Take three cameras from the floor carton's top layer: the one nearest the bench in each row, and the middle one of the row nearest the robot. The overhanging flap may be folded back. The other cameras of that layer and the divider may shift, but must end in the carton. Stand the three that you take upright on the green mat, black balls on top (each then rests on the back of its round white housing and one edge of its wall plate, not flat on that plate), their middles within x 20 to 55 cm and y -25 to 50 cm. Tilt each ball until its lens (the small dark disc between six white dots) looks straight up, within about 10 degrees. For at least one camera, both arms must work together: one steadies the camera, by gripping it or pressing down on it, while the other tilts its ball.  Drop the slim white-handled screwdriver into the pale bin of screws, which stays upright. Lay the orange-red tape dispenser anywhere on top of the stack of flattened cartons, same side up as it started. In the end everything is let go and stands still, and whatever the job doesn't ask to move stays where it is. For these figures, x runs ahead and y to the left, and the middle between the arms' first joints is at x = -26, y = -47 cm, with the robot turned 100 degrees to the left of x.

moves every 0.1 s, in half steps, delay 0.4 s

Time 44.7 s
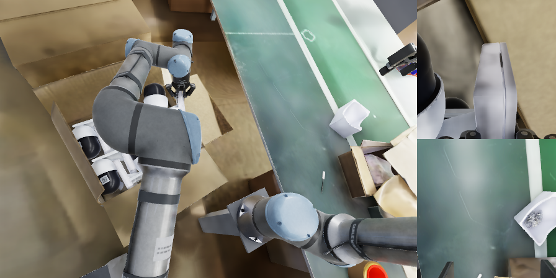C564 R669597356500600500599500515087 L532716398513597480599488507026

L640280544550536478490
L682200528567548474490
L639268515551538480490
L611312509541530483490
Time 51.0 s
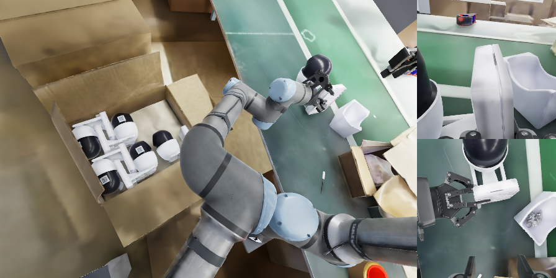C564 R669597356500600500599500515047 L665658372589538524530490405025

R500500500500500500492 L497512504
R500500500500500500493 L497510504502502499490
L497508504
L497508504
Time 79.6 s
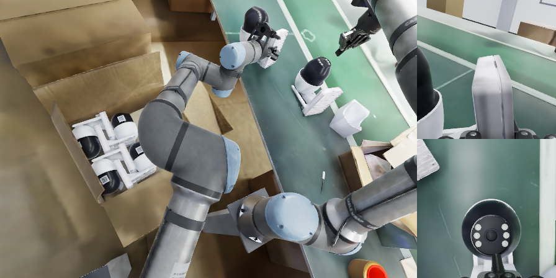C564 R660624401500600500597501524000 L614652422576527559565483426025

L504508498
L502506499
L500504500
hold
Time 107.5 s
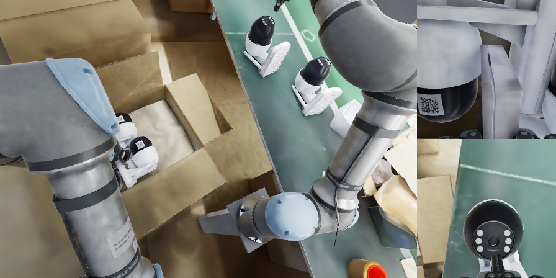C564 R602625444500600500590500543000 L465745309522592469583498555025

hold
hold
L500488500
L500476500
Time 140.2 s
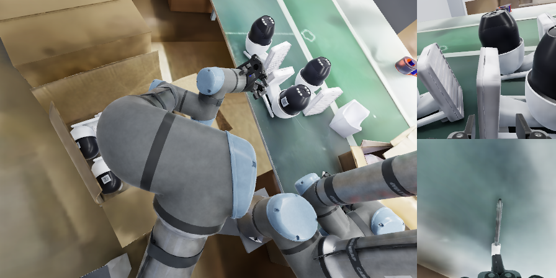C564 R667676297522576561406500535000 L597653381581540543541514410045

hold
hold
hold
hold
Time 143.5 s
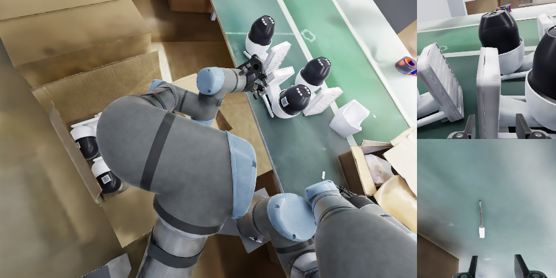C564 R657660283522577560406500535041 L597653381581540543541514410045

R534548539482514509500
R545566560479522511500
R549572571478526509500
R542560566480524506500
R528544549486518503500
R516526530492510502500
R508514516496506500500
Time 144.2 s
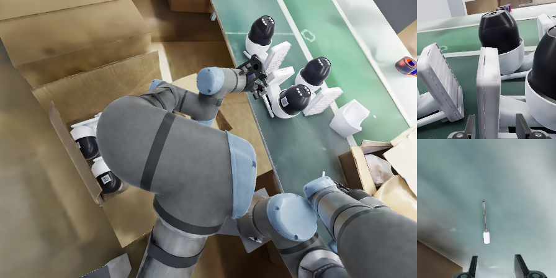C564 R661665288523582553409499541041 L597653381581540543541514410045

R504508507
R502504504
hold
hold
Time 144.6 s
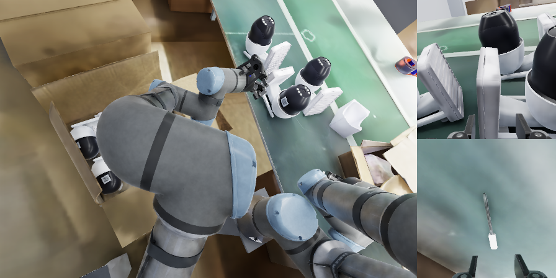C564 R665670294525585547412500547041 L597653381581540543541514410045

hold
hold
hold
hold
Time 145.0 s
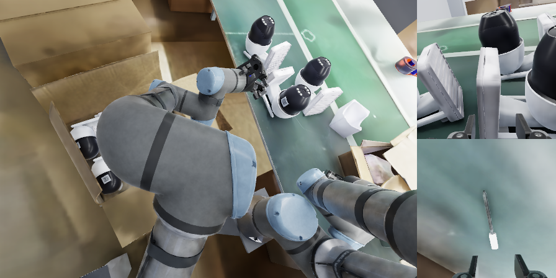C564 R665671294526585546412500548041 L597653381581540543541514410045

R502510504
R505518509
R506520511
R507524514
R508526516
R507524514
R507524514
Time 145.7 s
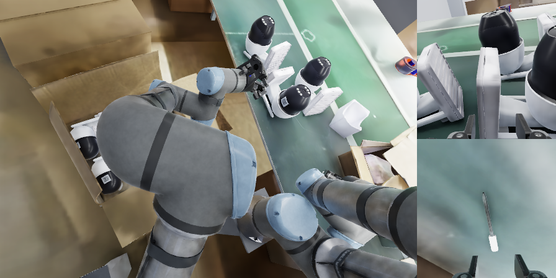C564 R665672295526585546412500548041 L597653381581540543541514410045

R507524512
R507522512
R506520511
R506518511
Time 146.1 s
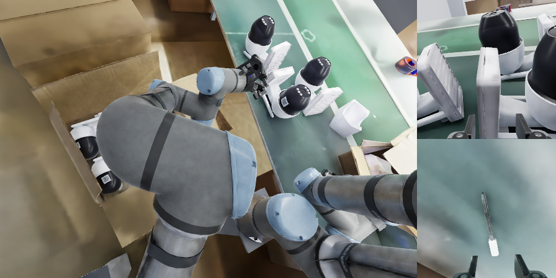C564 R666675296526585546412500548041 L597653381581540543541514410045

R506518511
R505512509
R505508506
R505504504
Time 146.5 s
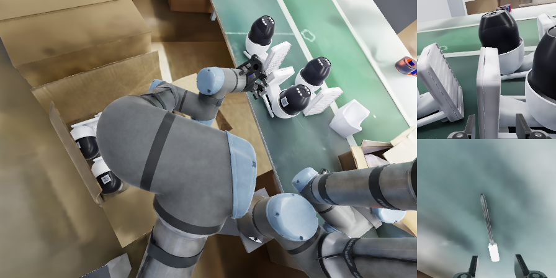C564 R667678298526585546412500548041 L597653381581540543541514410045

R504502503
R504500503500502500460
R501500502500502500460
R501498502500502500460
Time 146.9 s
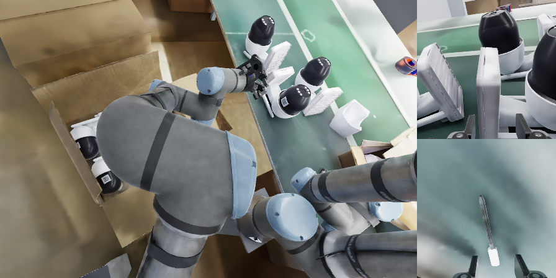C564 R667679298526585546412500548041 L597653381581540543541514410045

hold
R500500500500500500474
R500500500500500500489
R500500500500500500490
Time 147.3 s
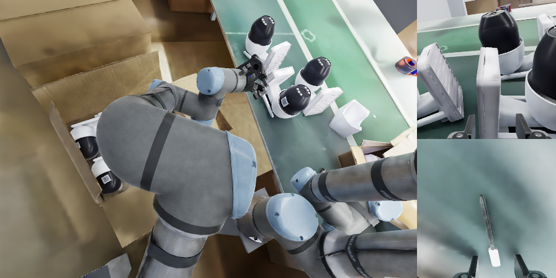C564 R667679298526585546412500548025 L597653381581540543541514410045

R500500500500500500490
R500500500500500500490
hold
hold
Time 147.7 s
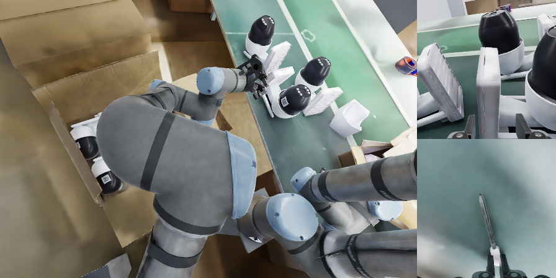C564 R667679299526585546413500549009 L597653381581540543541514410045

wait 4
R497490495
R493480488
R491470482
R491472482
R493478486
R495486491
R497494495
R498498496
hold
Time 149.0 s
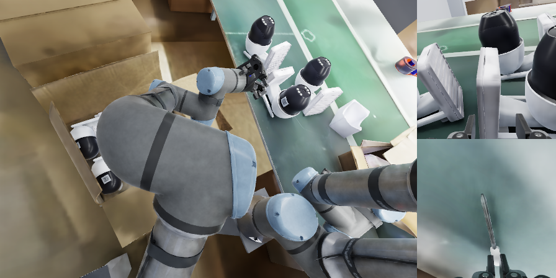C564 R667676297526585546413500549009 L597653381581540543541514410045

hold
hold
R500498504
R500490522499504503491
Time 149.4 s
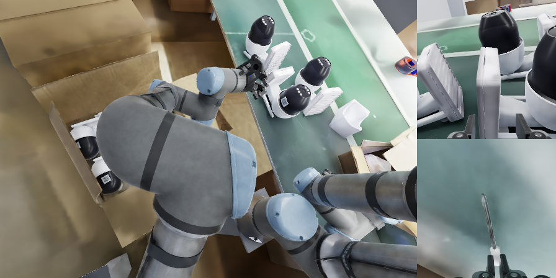C564 R666675297526585546413500549009 L597653381581540543541514410045

R497476547497508506491
R496458574496514509491
R488440597494518510491
R478422609495522507491
R466408611497524506491
R458402601499524503491
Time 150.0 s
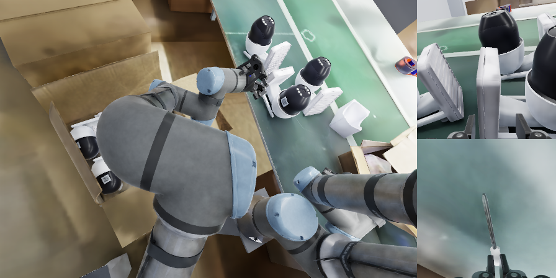C564 R666673301525586544414499551009 L597653381581540543541514410045

R456406584501520502491
R463424563500516500491
R474446541502510499491
R485468524502506499491
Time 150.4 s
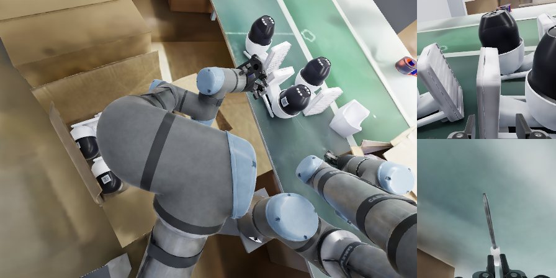C564 R663663314527588540419497559009 L597653381581540543541514410045

R491482514
R497490508
R498494505
R500496504
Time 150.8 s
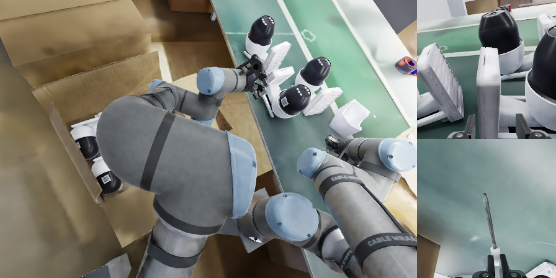C564 R659656319529588539422497563009 L597653381581540543541514410045

R499498503
hold
hold
hold
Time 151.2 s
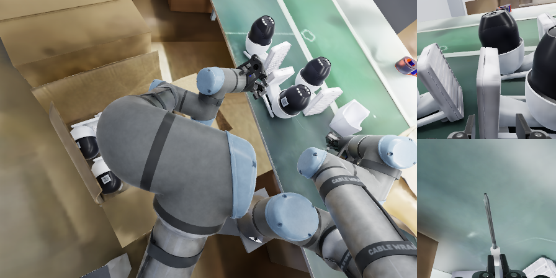C564 R659655320529587539423497563009 L597653381581540543541514410045

hold
R506494508
R527480533498500501491
R559462569496502500491
R597448607494502501491
R639446639492502502491
R676458658492502502491
R702478665492502502491
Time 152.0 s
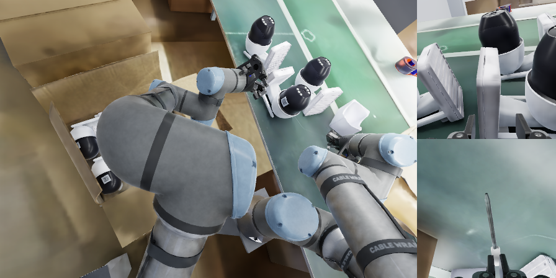C564 R660654322529587539423497564009 L597653381581540543541514410045

R664494626494502501491
R665512612
R652524592496502502491
R629526572
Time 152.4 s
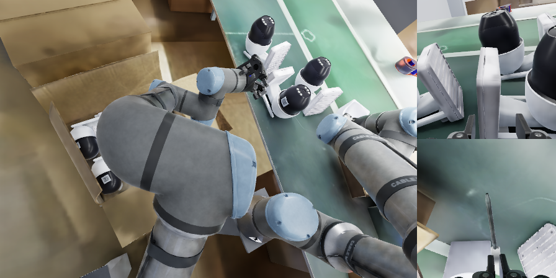C564 R680647342529589536424499564009 L597653381581540543541514410045

R593522548
R558514528
R532508513
R516504505
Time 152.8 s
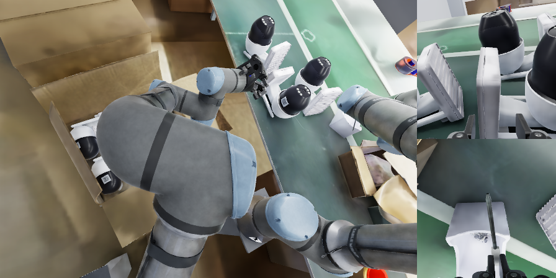C564 R698648354529590534424500565009 L597653381581540543541514410045

R508502503
R504502500
hold
hold
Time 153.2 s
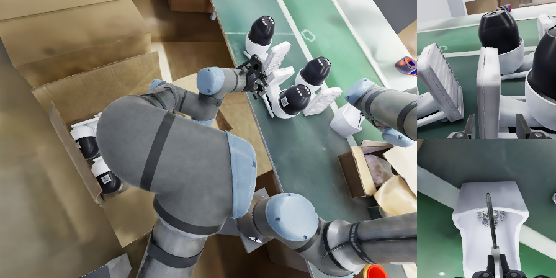C564 R703650356529590534424500565009 L597653381581540543541514410045

hold
hold
hold
R498512501500496500491
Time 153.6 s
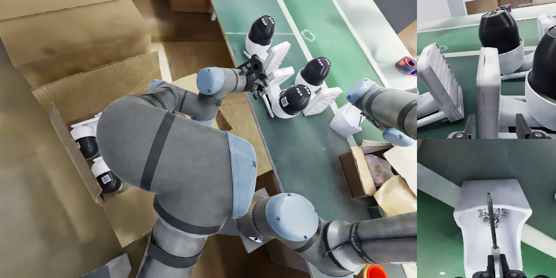C564 R704650356528590534424500565009 L597653381581540543541514410045

R501524502500492500491
R502530504500490500491
R502538504500492500491
R501540502500492500491
R501540502
R500530500
R500520500
R500512500
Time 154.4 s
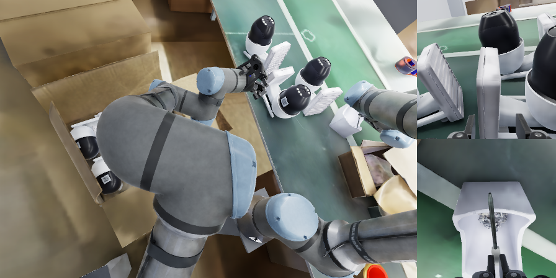C564 R704654357527590535422500562009 L597653381581540543541514410045

R500506500500500500514
R500504500500500500511
R500502500500500500511
R500502500500500500511
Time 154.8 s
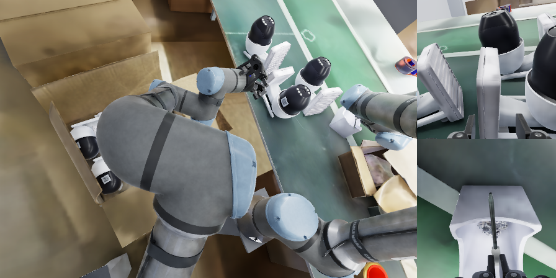C564 R704657357527590535421500561009 L597653381581540543541514410045

hold
hold
hold
hold
